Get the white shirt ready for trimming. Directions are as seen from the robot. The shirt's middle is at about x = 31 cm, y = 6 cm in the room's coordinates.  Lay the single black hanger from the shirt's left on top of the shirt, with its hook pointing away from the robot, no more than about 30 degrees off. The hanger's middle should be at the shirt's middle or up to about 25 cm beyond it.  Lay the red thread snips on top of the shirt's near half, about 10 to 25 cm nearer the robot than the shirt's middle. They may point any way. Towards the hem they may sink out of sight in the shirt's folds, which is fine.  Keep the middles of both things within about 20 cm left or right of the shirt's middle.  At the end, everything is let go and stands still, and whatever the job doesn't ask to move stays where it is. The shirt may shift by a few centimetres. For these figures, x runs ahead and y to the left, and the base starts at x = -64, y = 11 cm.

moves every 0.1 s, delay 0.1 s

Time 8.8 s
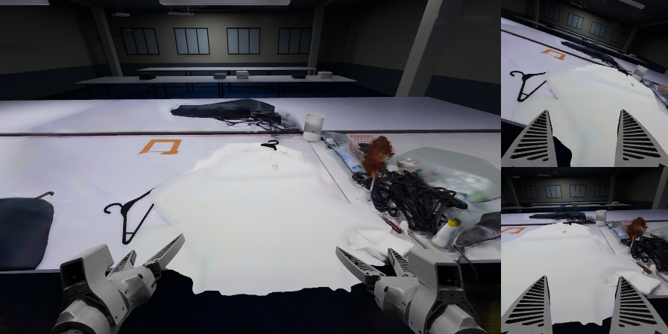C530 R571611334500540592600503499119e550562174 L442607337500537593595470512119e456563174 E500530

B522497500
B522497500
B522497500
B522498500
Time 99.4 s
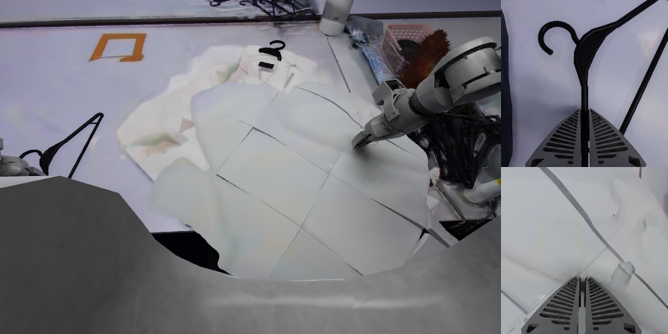C559 R588636351495596527598499521007e636518269 L325657323485597517589506545011e383512274 E500560

R501498501
R501498501
hold
R500499501
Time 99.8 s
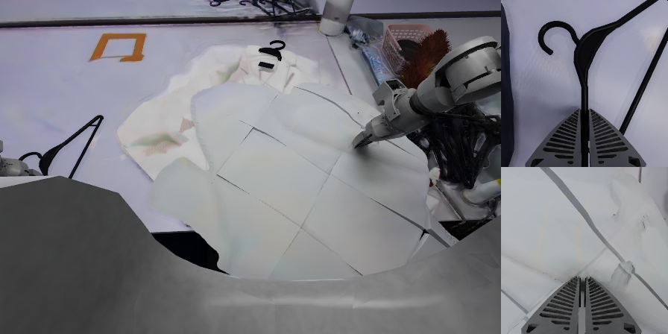C559 R589636350495596527598499521007e636518269 L325657323485597517589506545011e383512274 E500560

R500501502
R500501502
R500502502
R500503501
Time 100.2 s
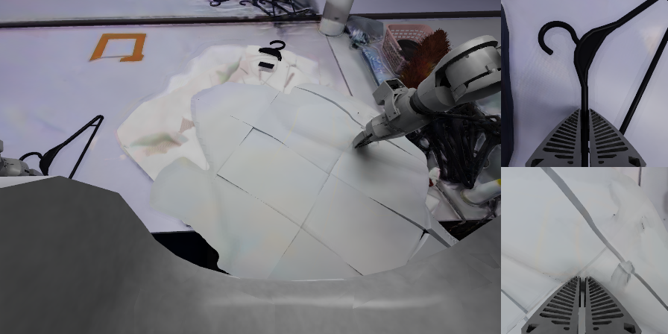C559 R589636350495596527598499521007e636518269 L325657323485597517589506545011e383512274 E500560

R500503501
R500504501
R500505500
R500505500
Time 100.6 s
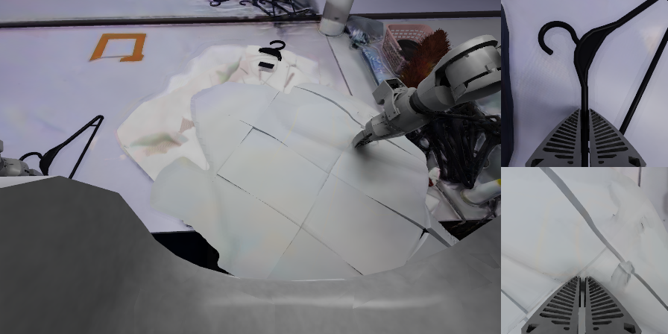C559 R588636351495596528598499521007e636518269 L325657323485597517589506545011e383512274 E500560

R501506499
R501507498
R501507498
R501507498
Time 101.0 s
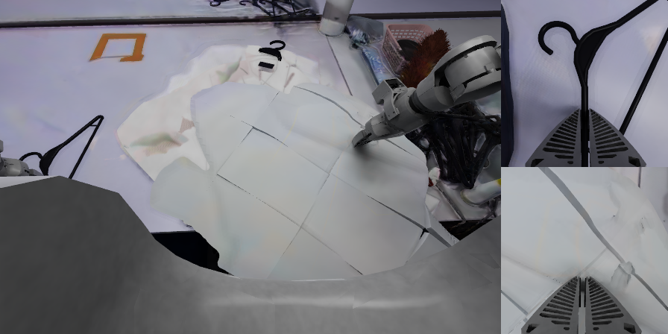C559 R588636351495596528598499521007e636518269 L325657323485597517589506545011e383512274 E500560

R501507498
R501507498 L500503501
R501506498 L500505501
R502504498 L499503503
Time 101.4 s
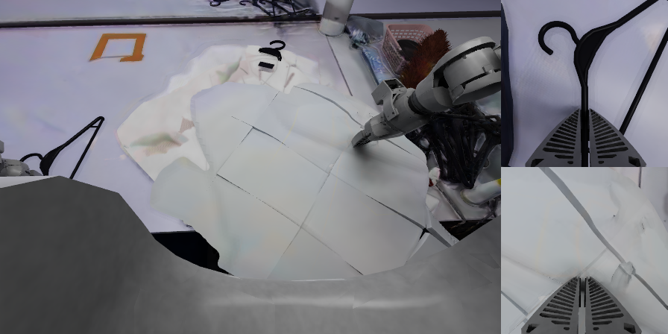C559 R588636351495596528598499521007e635518269 L325658322485598516589506545011e383513274 E500560

R502503498 L499503504
R502502498 L499503505
R502501498 L499504504
R502500498 L498503504
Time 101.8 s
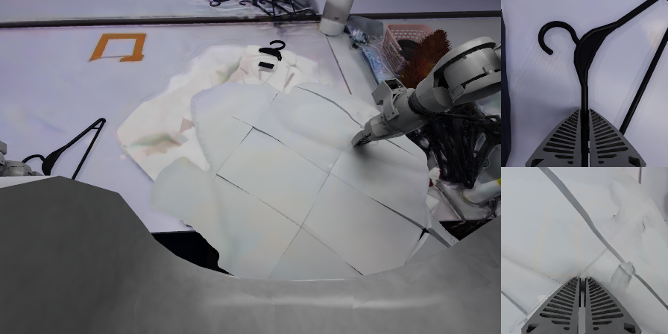C559 R588636351495596528598499521007e636518269 L325660322485598516589506545011e383513276 E500560

R502499498 L499503504
L499502505
L499501505
R500501500 L499501505
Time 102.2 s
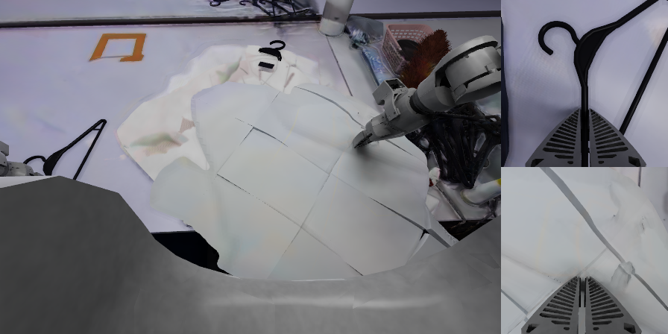C559 R589636351495596527598499521007e636518269 L325661322485598516589506545011e384514277 E500560

R500502500 L499501505
R500502500 L499501504
R500502500 L499501504
R500503501 L499501504
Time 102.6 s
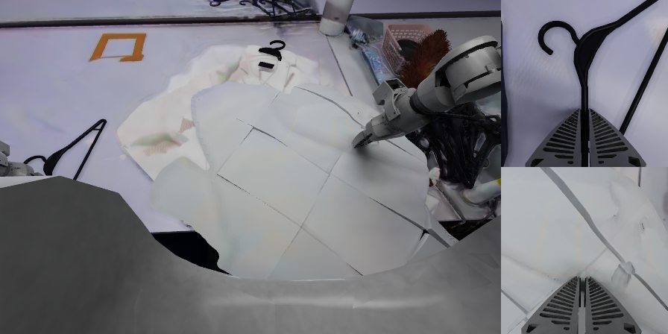C559 R589636351495596527598499521007e636518269 L325662322485598516589506545011e384515278 E500560

R500503501 L500500500
R500503500
R500504499
R500505499
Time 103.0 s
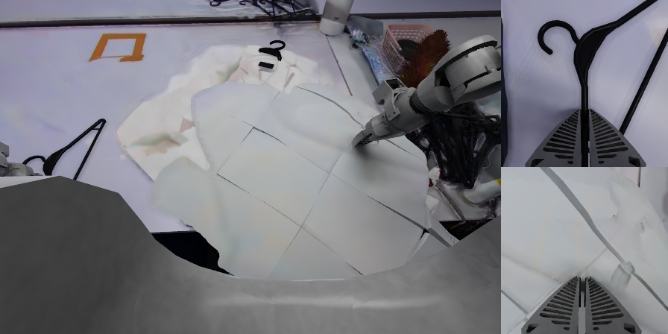C559 R589636351495596528598499521007e636518269 L325662322485598516589506545011e384515277 E500560

R500505499
R500504499
R500503499
R501502499
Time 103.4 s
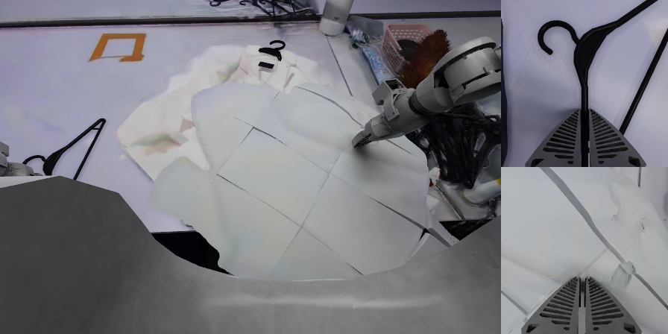C559 R588636351495596528598499521007e636518269 L325662322485597517589506545011e384514277 E500560

R501500499
R501499499
R501498499
R501497499
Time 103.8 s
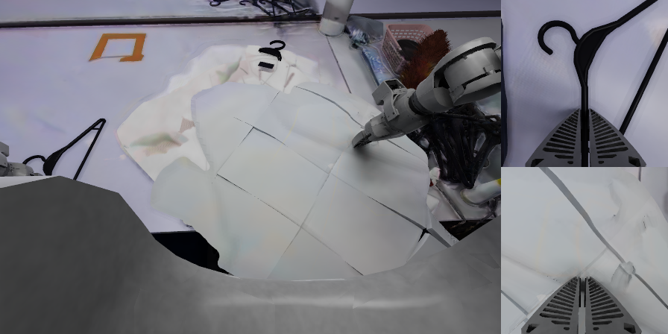C559 R588636351495596528598499521007e636518269 L325662322485597517589506545011e384514277 E500560

R501496500
R500495501
R500496502
R500497503
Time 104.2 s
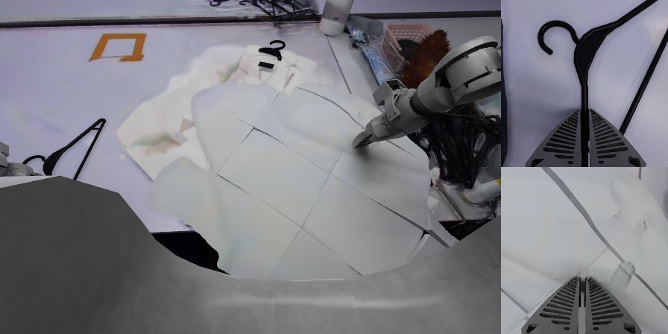C559 R589636350495596527598499521007e636518269 L325662322485597517589506545011e384514277 E500560

R500498503
R500498503
R500499503
R500499503 L500501501499500500514
R500500503 L500501501499500500511
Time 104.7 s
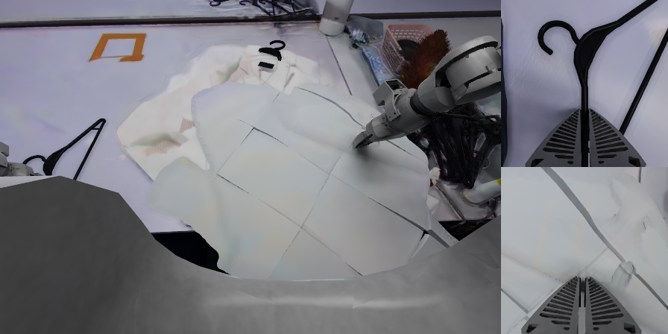C559 R589636350495596527598499521007e636518269 L325662322485598516589506545011e384514277 E500560

R500500503 L499499501500500500521
R500501503 L500498500500500500512
R500501502 L501491500499500500511
R500502502 L501485500499500500505
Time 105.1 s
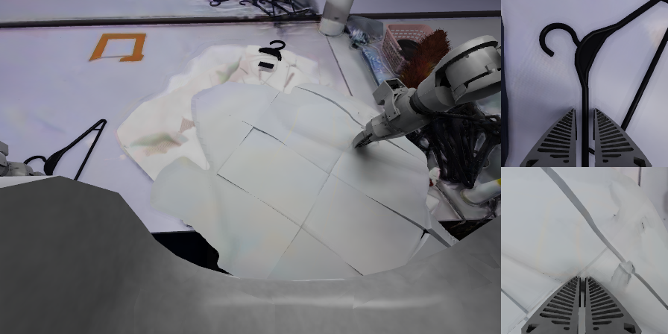C559 R589636351495596527598499521007e636518269 L325661322485598516589506545032e384514276 E500560

R500503501 L501489503e497495489
R500503500 L502495504
R501503500
R501504500
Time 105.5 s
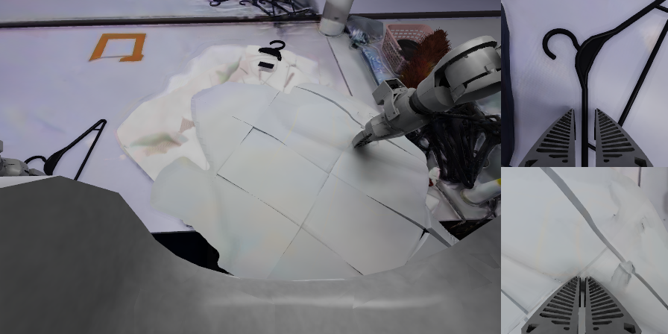C560 R590636354495596528598499521007e637518272 L327657326485598516589506544035e384512277 E500560

R501504500
R501503500
R501503500
R501502500
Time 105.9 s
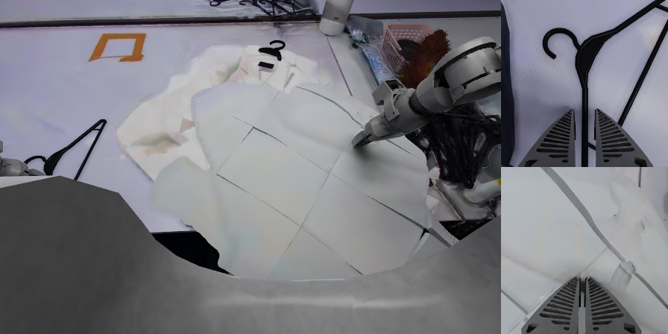C560 R590636354495596528598499521007e637518272 L327657326485598516589506544035e384512276 E500560

R501501500
R501500500
R501499500
R501498500 L500496505500503500500
R501497500 L501491509501505499500
R501496500 L507480523502510498500
R501496501 L510471531503515499500
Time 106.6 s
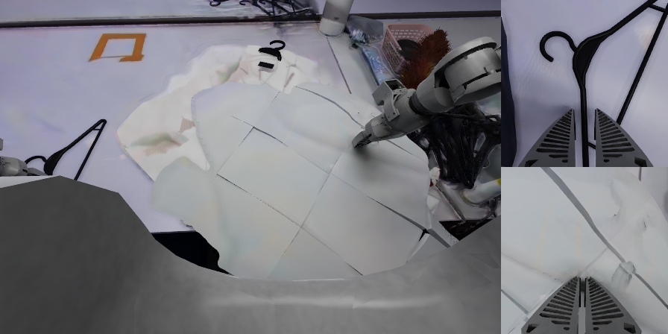C560 R590636353495596527598499520007e637518271 L328654328487598517593506537035e384510276 E500560

R500496502 L526470541504515499500
R500497502 L542473550504512498500
R500497503 L548474553504512498495
R500498503 L548478547503512498495e500492501
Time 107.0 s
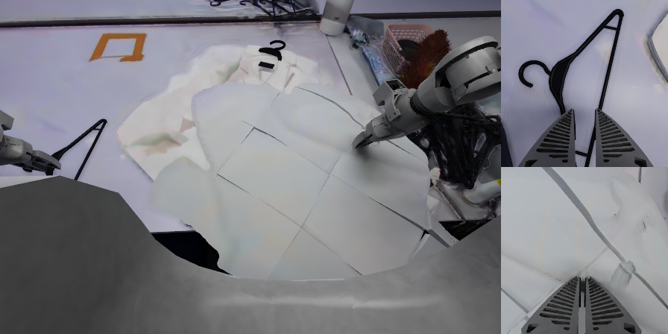C559 R589636350495596527598499521007e636518269 L337645337492597521598504521034e383506272 E500560

R500498503 L548479544503512499495e501493505
R500499503 L548488532500511499500
R500500503 L549484537501512499500
R500500503 L548481541502513499500
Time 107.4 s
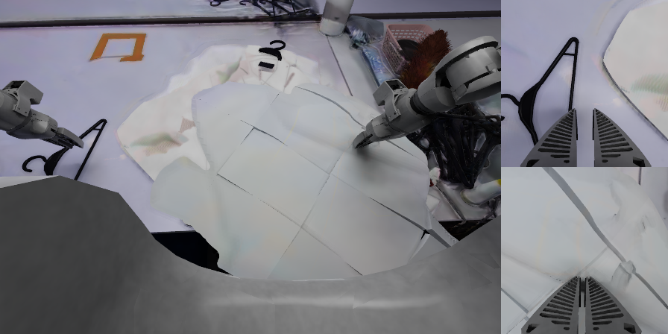C560 R590636353495596527598499521007e637518271 L358637358497597525600502504028e385501278 E500560

R499500503 L553483535502511499500
R499501502 L557484531501509499500e506492512
R500502502 L560486521501506500494e504494508
R500502501 L560493507499502500494
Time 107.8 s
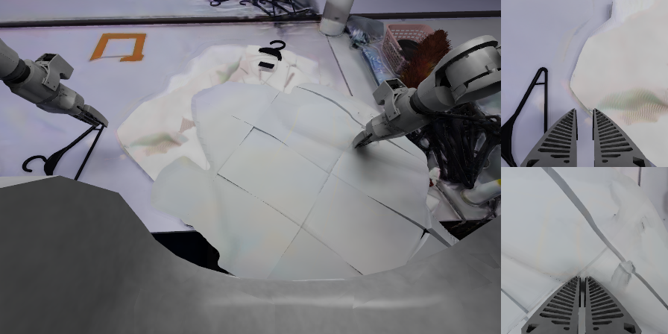C560 R590636353495596527598499521007e637518271 L379629372501596528600501490026e388496284 E500560

R500503501 L563489507
R500504500 L563486510
R501504500 L564489507500502500500
R501505499 L564489508
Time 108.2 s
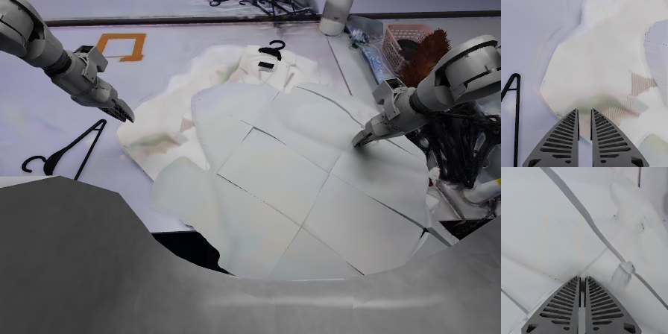C560 R590636354495596528598499521007e637518272 L404625374502596527599501490021e391492288 E500560

R501506499 L563489508500502500496
R501505498 L562489508
R501505498 L563489508e515496522
R501504498 L564489507e516498523
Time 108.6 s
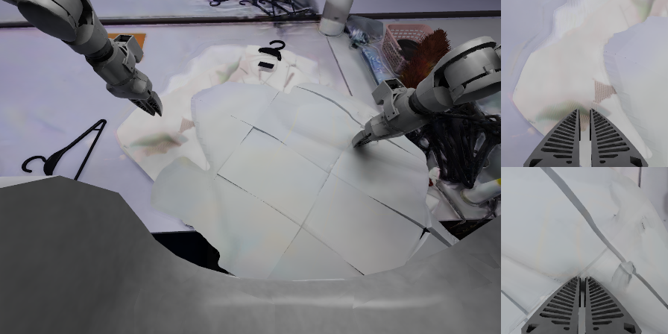C560 R590636354495596528598499521007e637518272 L430620377502596527599501488017e397488296 E500560

R501504498 L562496501
R501503498 L562494504500501499500
R501502498 L562492507501501499495
R501501498 L563493507500501500495
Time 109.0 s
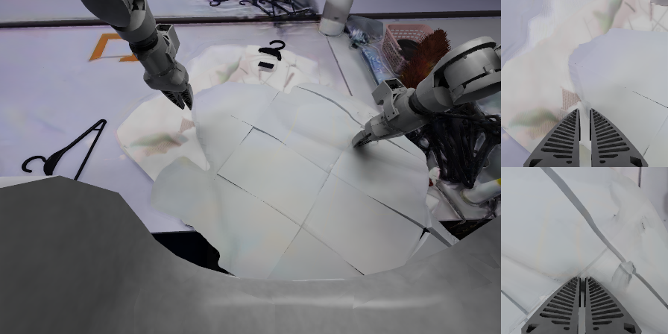C560 R590636354495596528598499521007e637518272 L455616378503596527599500487016e406486305 E500560

R501501498 L563502506500502500495
R502500498 L560509507501502500500
R502499498 L549513505500502500500
R502498499 L541513504
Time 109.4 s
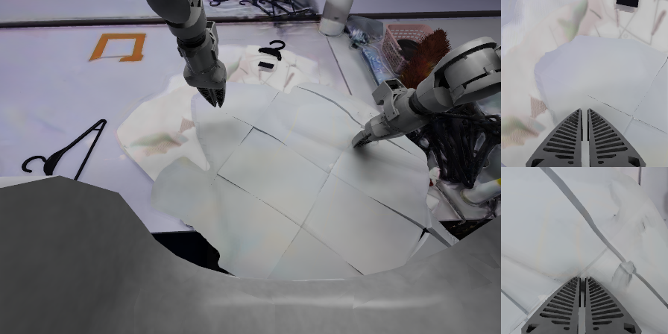C560 R590636354495596528598500520007e637518271 L479616380504596528599500484009e420485315 E500560

R501498500 L527510504
L518507503500500500500
L509503504e511497504
R500499501 L504501503e507496502
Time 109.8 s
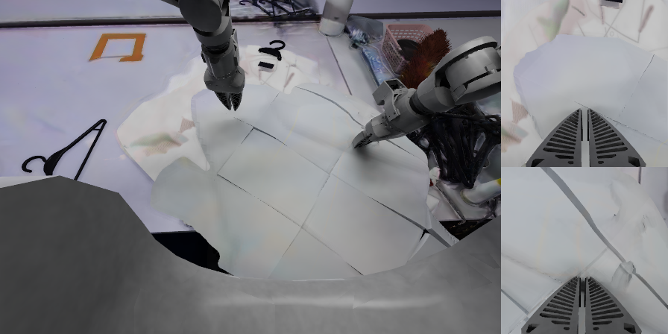C560 R590636353495596527598499520007e637518271 L488620380504596527599501483009e429487320 E500560

R500500501 L502498505
L502498504
L501499503
R500501501 L501499503
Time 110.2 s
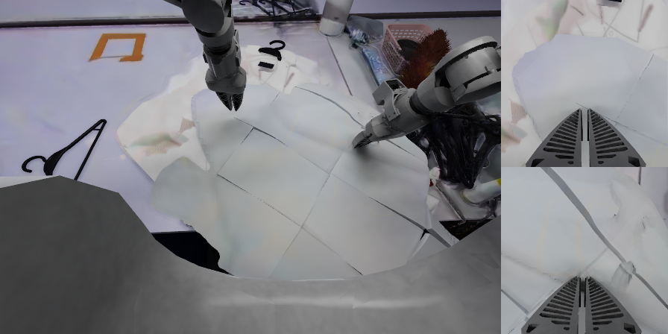C560 R590636353495596527598499521007e637518271 L489620381504596527599501483009e430486320 E500560

L501500503
L500500502
R500502500
R500502500
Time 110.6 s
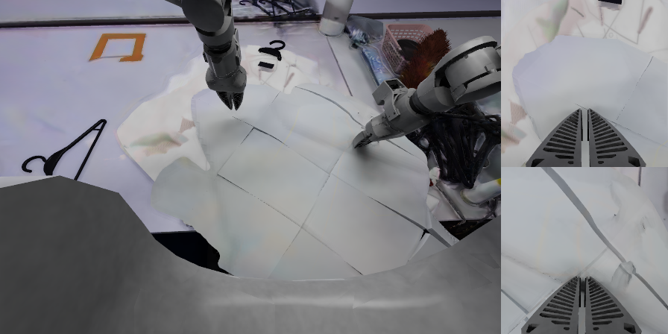C560 R590636353495596527598499521007e637518272 L489620381504596528599501483009e430486320 E500560

R500502501
R500503501
R500503500
R500504500
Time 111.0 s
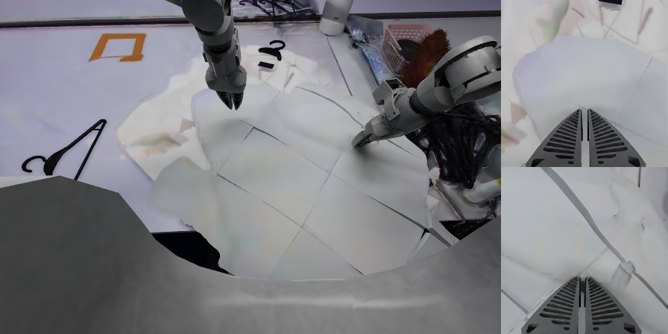C560 R590636354495596528598499521007e637518272 L489620381504596528599501484009e430486320 E500560

R501504499
R500504499
R501503499
R501502499
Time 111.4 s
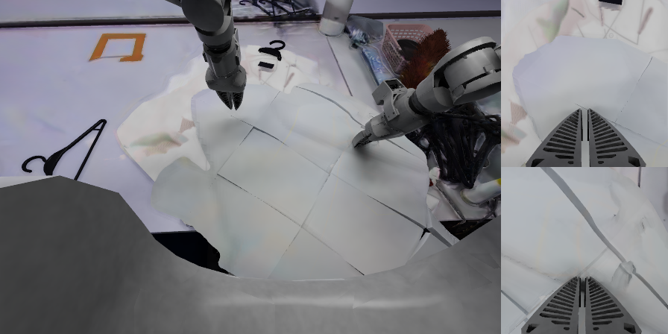C560 R590636354495596528598499521007e637518272 L489620381504596528599501484009e430486320 E500560

R501501499
R501500499
R501499499
hold
R501498499
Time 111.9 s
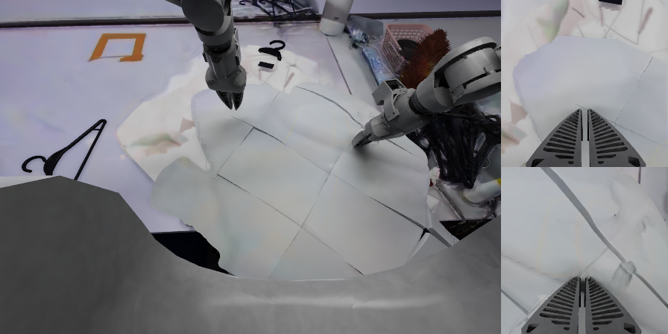C560 R590636354495596528598499520007e637518271 L489620381504596528599501484009e430486320 E500560

R501497499
R501497500
R500497501
R500498501
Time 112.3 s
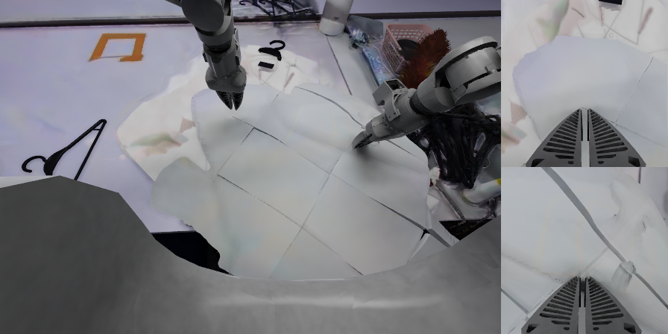C560 R590636353495596527598499521007e637518271 L489620381504596528599501484009e430486320 E500560

R500499502
hold
hold
R500500501
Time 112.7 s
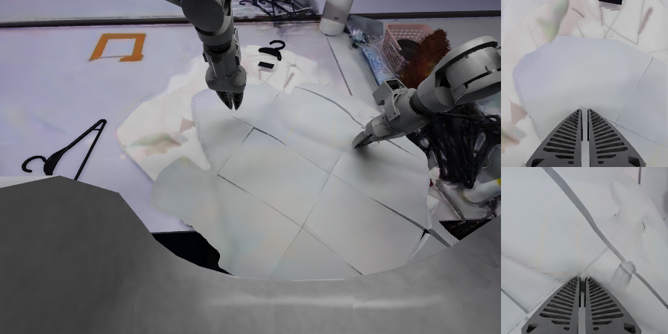C560 R590636353495596527598499521007e637518271 L489620381504596528599501484009e430486320 E500560

hold
R500502501
R500502501
R500503501
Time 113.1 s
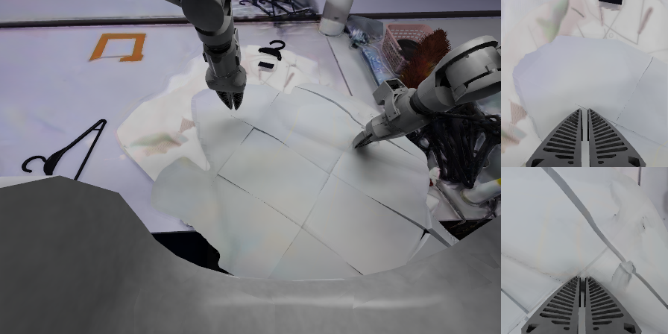C560 R590636353495596527598499521007e637518271 L489620381504596528599501484009e430486320 E500560

R500503501
R500504501
R500505500
R501505500
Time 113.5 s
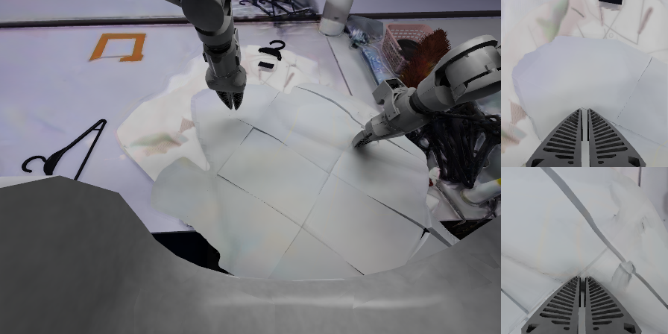C560 R590636354495596528598499521007e637518272 L489620381504596528599501484009e430486320 E500560

R501506498
R501507498
R501508498
R501508497
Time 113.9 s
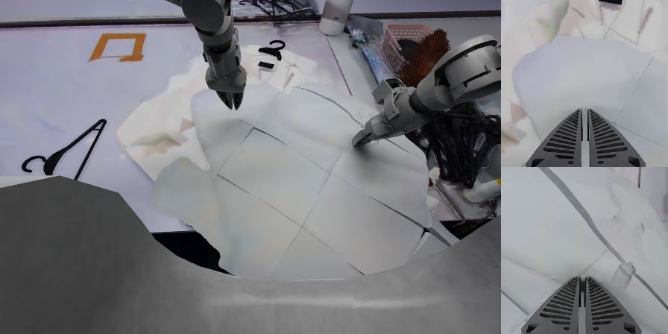C560 R590636354495596528598499521007e637518272 L489620381504596528599501484009e430486320 E500560

R501508497
R501507497
R502506497e500504497
R502505497
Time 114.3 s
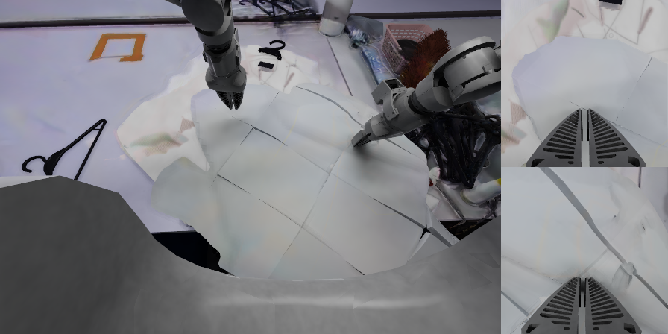C560 R590636354495596528598499521007e637518272 L489620381504596528599501484009e430486320 E500560

R502506496
R502506496
R502506496
R502507496 L499503500
R502507496 L498504499
R502507496 L498505499
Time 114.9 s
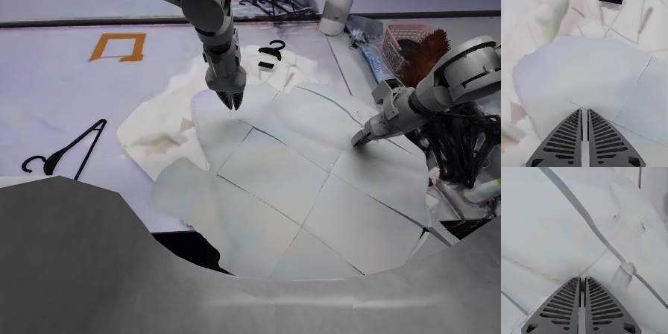C560 R590636355494596528598500521007e637518272 L489620381504596528599500484009e430486320 E500560

R502506496 L497506499
R502506496 L498505500
R503506496 L498504499e504496501
R503505496 L498505499e504495501
